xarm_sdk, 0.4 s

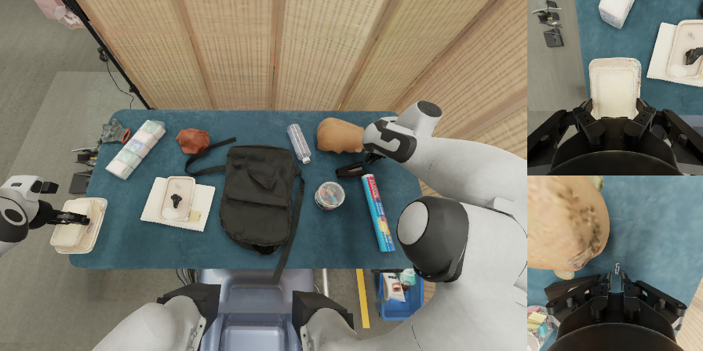R 640 -446 32, -1 1 -100, 18 -98 -1, 18. L 275 585 170, -1 3 -100, 7 -100 -3, 85. Camera 224 -11 835, 36 2 -93, 8 -100 1
right.set_servo_cartesian([640.4, -446.1, 32.2, -179.6, 0.3, 10.4])
right.set_gripper_position(183)
left.set_servo_cartesian([275.0, 585.1, 170.3, -178.2, 0.4, 4.1])
left.set_gripper_position(850)

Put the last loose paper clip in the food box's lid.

right.set_servo_cartesian([644.9, -447.2, 27.9, -179.8, 0.1, 10.5])
right.set_gripper_position(181)
left.set_servo_cartesian([274.8, 585.1, 170.4, -178.2, 0.5, 4.1])
